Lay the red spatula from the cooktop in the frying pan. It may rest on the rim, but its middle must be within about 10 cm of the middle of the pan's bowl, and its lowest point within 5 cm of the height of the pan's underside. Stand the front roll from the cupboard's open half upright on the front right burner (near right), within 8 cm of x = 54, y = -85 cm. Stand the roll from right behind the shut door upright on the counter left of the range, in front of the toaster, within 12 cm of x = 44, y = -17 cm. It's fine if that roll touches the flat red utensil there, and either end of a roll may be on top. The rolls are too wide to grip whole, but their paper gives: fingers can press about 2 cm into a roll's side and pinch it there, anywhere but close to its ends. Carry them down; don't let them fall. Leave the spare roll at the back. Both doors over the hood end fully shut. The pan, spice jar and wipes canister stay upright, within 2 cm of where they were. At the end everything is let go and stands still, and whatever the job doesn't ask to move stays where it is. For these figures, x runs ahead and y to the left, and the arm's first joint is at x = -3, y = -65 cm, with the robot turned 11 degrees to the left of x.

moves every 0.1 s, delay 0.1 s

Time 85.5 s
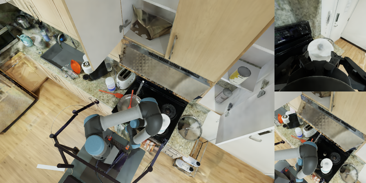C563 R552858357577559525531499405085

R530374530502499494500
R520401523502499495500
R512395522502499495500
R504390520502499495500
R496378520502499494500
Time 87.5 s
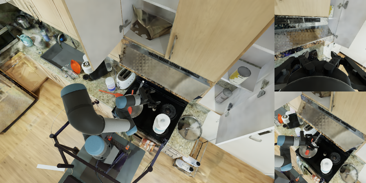C563 R538747368587538532535499406085

R497498500
hold
hold
hold
hold
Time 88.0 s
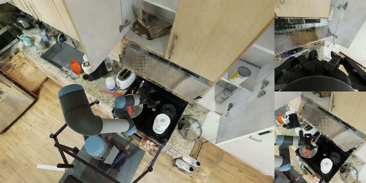C563 R537746367587538532535499406085

hold
R504498507500498500500
R514490526499492501500
R527476552499484501500
R538458579499475501500
R544438601499467501500
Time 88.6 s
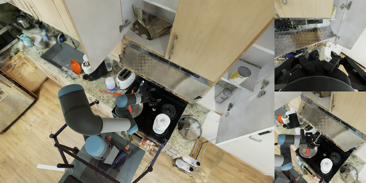C563 R540744373584539537540499408085

R535446584500472501500
R531432589500468500500
R524421588501466500500
R518411587502465499500
R512410577502467498500
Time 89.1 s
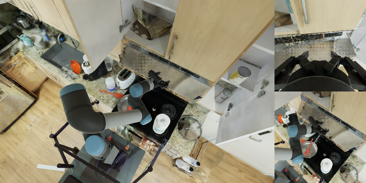C563 R551725400568540562567500426085

R506425559502474498500
R503448538502482499500
R502469521501489499500
R502484510501494500500
R503493504
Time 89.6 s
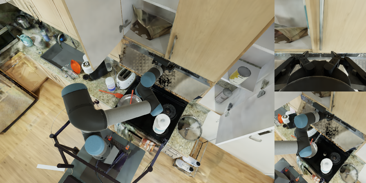C563 R553705417551538578584500445085

R504498501
R504500500
R504501500
R503501500
R502501500
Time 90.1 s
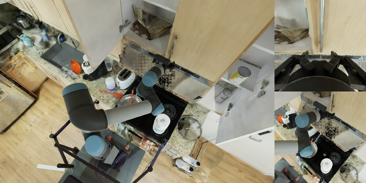C563 R554703418549537579585500447085

hold
hold
hold
hold
R503500504500501499460
R507500509500500500460
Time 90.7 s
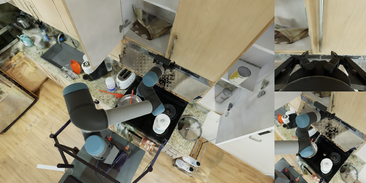C563 R554704418549537579585500447085

R511500513500500500460
R512500515
R509500512500500500460
R505500509500500500463
R502500506500500500472
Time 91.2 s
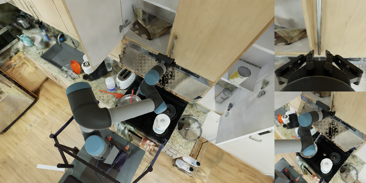C563 R558704420550537578585500447045

R500500504500500500473
R499500502500500500486
hold
hold
hold
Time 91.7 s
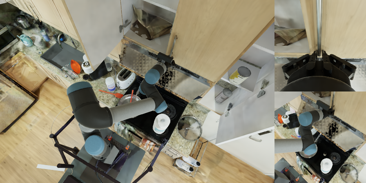C563 R558704421550537578584500446017

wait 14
R501499500500500500493
R501500500500500500493
R501500500500500500493
hold
R499500499
R499500499
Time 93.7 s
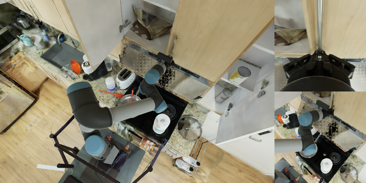C563 R557704421550537578584500446011

hold
hold
hold
hold
hold
R500500500500500500489
R500500500500500500489
R500500500500500500489
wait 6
R498500496
R496500492500499500490
R494500486500498500490
R492500482500497500490
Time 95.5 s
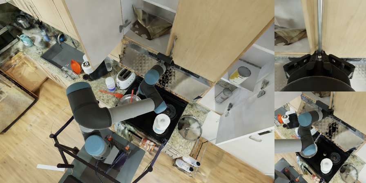C563 R557704420550537578585500447011

R491500480500496500490
R491500478500496500490
R492500481500497500490
R493500480500497500490
R493500480500497500490
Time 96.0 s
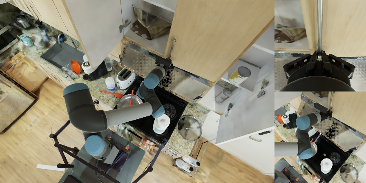C563 R554704414547537580586500450011

R493500478500497500490
R493500477500497500490
R493500477500496500490
R493500476500496500490
R493500477500496500490
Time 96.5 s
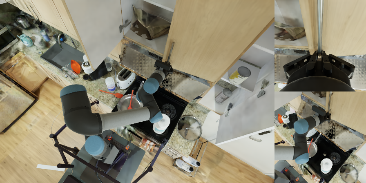C563 R552704408545537581588500452011

R494500476500497500490
R494500476500497500490
R495500476500497500490
R495500476500496500490
R495500476500496500490
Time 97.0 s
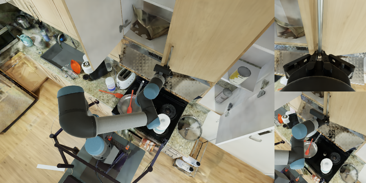C563 R550704400542537583589499455012

R495500476500496501490
R495500476500496501490
R496500476500496501490
R497500476500496500490
R497500477500496500490
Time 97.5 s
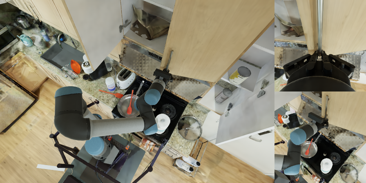C563 R549704394539538584591500458012

R497500476500496500490
R498499476500497500490
R498499476500497500490
R498499477500497500490
R498499483500497500514
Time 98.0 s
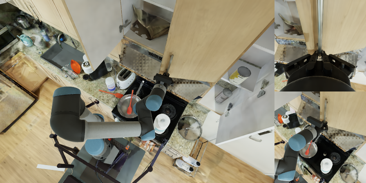C563 R548704386536538585592499461012

R498499489501498500512
R498499494501498500512
R498499498501499500512
R498500499
hold
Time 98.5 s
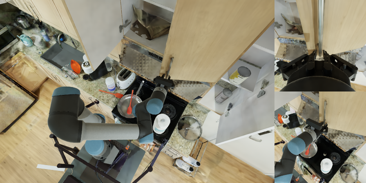C563 R548704383535537586593499463024

hold
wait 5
R499500494
R498500488
R496500484500501500500
R491498484500505500500
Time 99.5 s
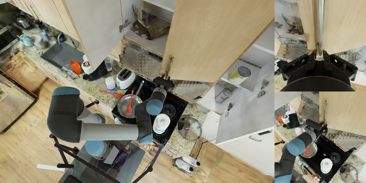C563 R547704381534537586593500463024

R487497486500509500500
R483496488500513500500
R481495489500515500500
R479495494500515500500
R478495499500514500500
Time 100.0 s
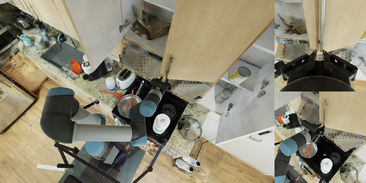C563 R544703377543537582589499454024

R477496503500513500500
R477496506500513500500
R476496507500513500500
R480496506500510500500
R482496509500510500500
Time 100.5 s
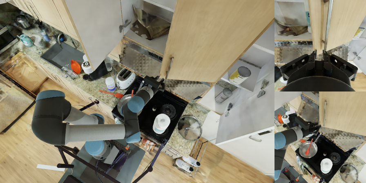C563 R537702378555538575581499441024

R483496512501509500500
R484496515501510500500
R484496517501510500500
R483496519500510500500
R483497519500511500500
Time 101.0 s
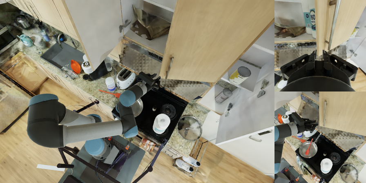C563 R533701381562537569575499434024

R487497515500508500500
R491497517500509500500
R494497519500509500500
R497497521500510500500
R498496524500510500500
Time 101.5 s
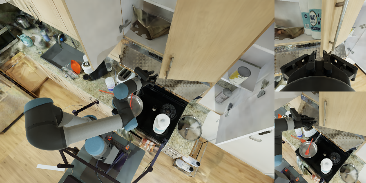C563 R529700386568538563568499427024

R498496525501511500500
R498496524501510500500
R501496524501510500500
R505496523500511500500
R508496523500511500500
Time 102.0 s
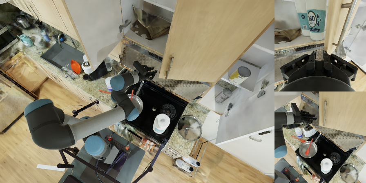C563 R529699393575537554558500419024

R510496523500511500500
R511496523500512500500
R510497521500510500500
R513498519500512501500
R515499517500513501500
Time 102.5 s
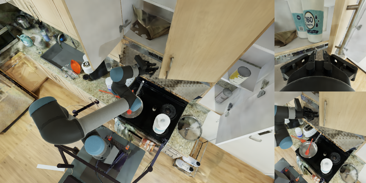C563 R532698399581537545549499413024

R518500515500515501500
R518500514500514500500
R513500505500510500500
R508500496500506501500
R503499488499502502500
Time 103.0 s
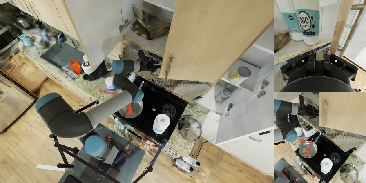C563 R537697402586537534537500407024

R500499483499499502500
R499498479499498502500
R498498477499497502500
R498497476499497502500
R498498478499497502500
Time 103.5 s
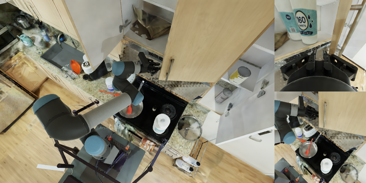C563 R537697397585539534537500407024

R499498478499497502500
R499498478499497502500
R500498477499497502500
R500497476499497502500
R501497475499497502500
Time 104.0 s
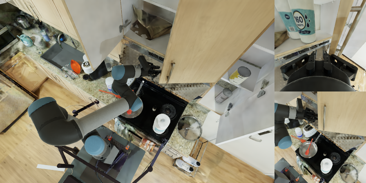C563 R537696390583541536540500408024

R501497475499497502500
R501498475499497502500
R500498478499497502500
R501498478499497502500
R501498478499497502500
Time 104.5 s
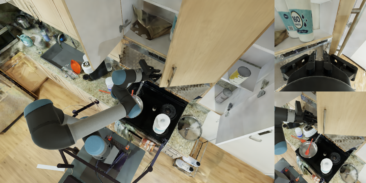C563 R537695383581543538543500410024

R502498477499497502500
R503498477499497502500
R503498476499497502500
R503498476499497502500
R503498476499497502500
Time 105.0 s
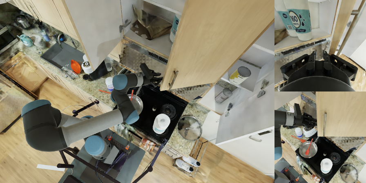C563 R537694375579546541546500411024

R503498479499497502500
R503498479499497502500
R504498479499497502500
R505498478499497502500
R505498477499497502500
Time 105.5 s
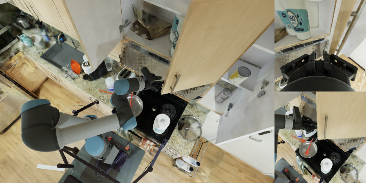C563 R538694369577547542548500412024

R506498477499497502500
R506498476498497502500
R506498476498497502500
R505498479499497501500
R501496489499498501519
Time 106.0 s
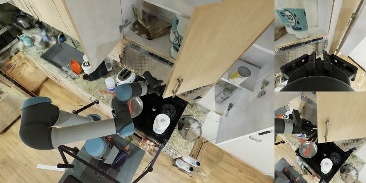C563 R540693362575549544551500414024

R496493499500498500519
R493491508500499500519
R490488513500499500519
R490488515
R491487517500500500540
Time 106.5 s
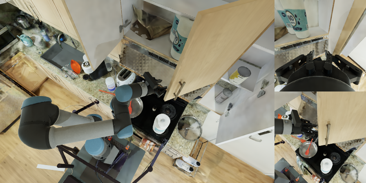C563 R539691362574550545552500415043

R492487518500500500540
R493486520500500500540
R494486521500500500540
R494486521500500501527
R494486521500500501512
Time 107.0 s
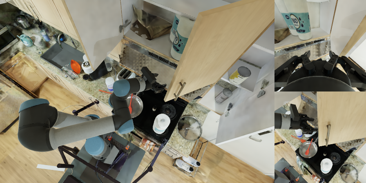C563 R537687367574550545552500415078

R495488519
R496491515
R498494510
R499497506
R500499504
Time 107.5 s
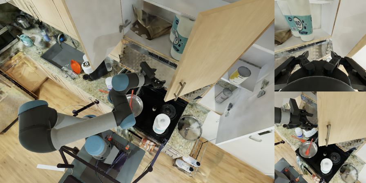C563 R535684371574550545552500415085

R500500503
R500500502
R500500502
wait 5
R502498503
R509493512499500501500
R518487526499500503500
R528481543498501504500
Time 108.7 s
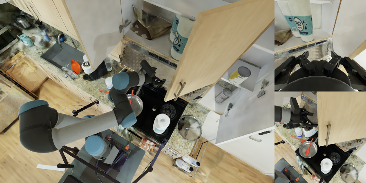C563 R536683373574551545552500415085

R536477562498501506500
R541476580497501506500
R541479594496502507500
R537484604496502506500
R531491608496502506500
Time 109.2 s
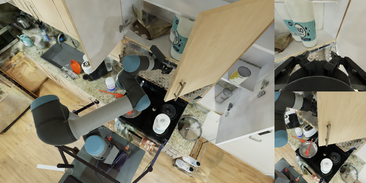C563 R547676392571556543551501414085

R523497604496501505500
R515501591496501504500
R509503570497501503500
R504503546
R502503527
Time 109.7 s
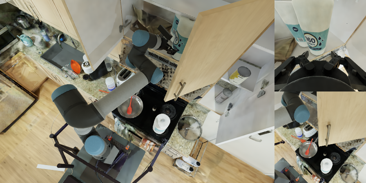C563 R555675422569561539550500413085

R501502514
R501501507
R500501503
hold
hold
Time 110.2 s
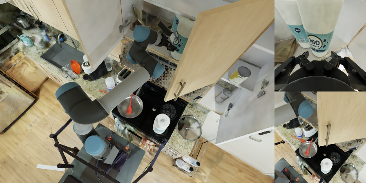C563 R556675425568562539549500413085

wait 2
R505500503
R510500506
R515500509
R517500511
R518500510
R518500509
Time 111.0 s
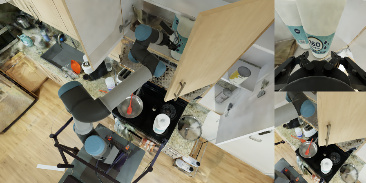C563 R558675427568562539549500413085

R517500508
R516500508
R515500507
R513500506
R512500505
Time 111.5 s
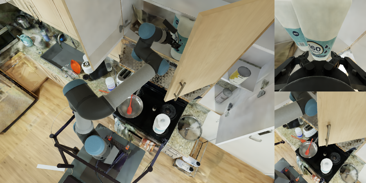C563 R563676430568562539549500413085

R511500504
R511500504
R510500503
R509500503
R508499502
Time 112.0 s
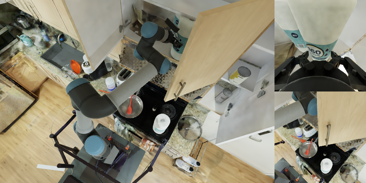C563 R566676432568562539549500413085

R508499502
R507499501
R506500501
R506500501
R506501501
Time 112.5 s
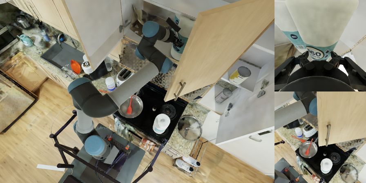C563 R567675433568562539549500413085

R506501501
R505501500
R504500500
R503500499500500500460
R502500499500500500460
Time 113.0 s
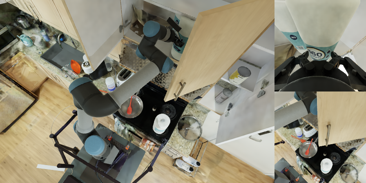C563 R568675433568562539549500413085

R502500499500500500460
R502500499
R502500499500500500460
R501501499500500500460
R501500499500500500460
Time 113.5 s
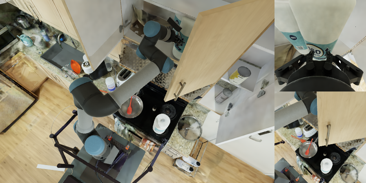C563 R569675433568562539549500413045

R500500500500500500460
R500500500500500500462
R500500500500500500463
R500500500500500500463
hold
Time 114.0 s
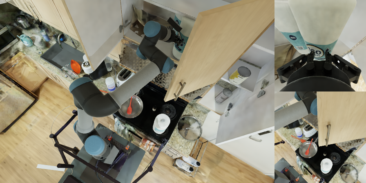C563 R569675433568562539550500413037

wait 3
R500497500
R500493500
R500493500
R499494500
R499495500
R499496500
R499496500
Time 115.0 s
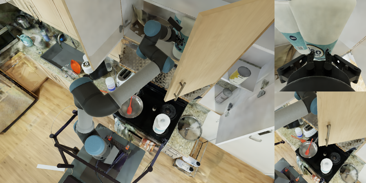C563 R569675433568562539550500413037

R499496500
R499496500
R499497500
R499498500
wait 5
R498498499
R496498498
R493498496
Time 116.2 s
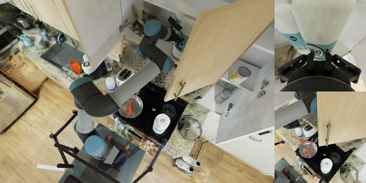C563 R569674433568562539549500413037

R491498495
R488498493
R486498492
R484498491
R482499490
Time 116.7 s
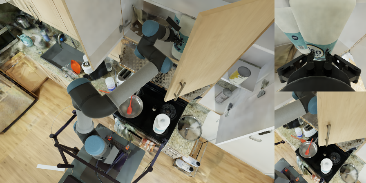C563 R566673431568562539550500413037

R485500492
R484500491
R483501490
R481501489
R480501488
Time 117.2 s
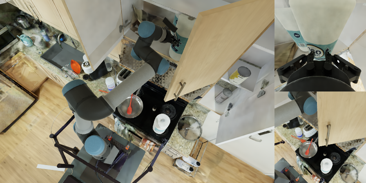C563 R561672428568562539550500413037

R479501488
R479501488
R478502488
R482502489
R481502489
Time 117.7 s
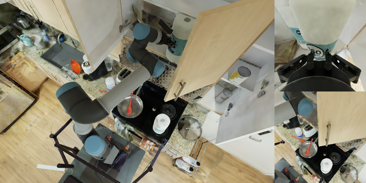C563 R555672425568562539550500413037

R481502489
R480502489
R480502488
R480502489
R482501489
